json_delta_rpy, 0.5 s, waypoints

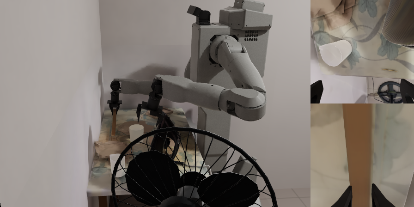R 609 -387 51, 7 3 -100, 100 -1 7, 22. L 430 305 272, 24 -16 -96, -96 13 -26, 89. Camera 551 1733 893, -10 -93 -34, -99 11 0

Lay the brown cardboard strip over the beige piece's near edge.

{"right": {"position": {"x": -6.5, "y": 1.2, "z": 19.7}, "rotation": {"roll": -0.3, "pitch": -3.6, "yaw": -0.3}, "grip": 0.00}, "left": {"position": {"x": -11.4, "y": 49.4, "z": -7.8}, "rotation": {"roll": -9.4, "pitch": 1.3, "yaw": -5.1}}}
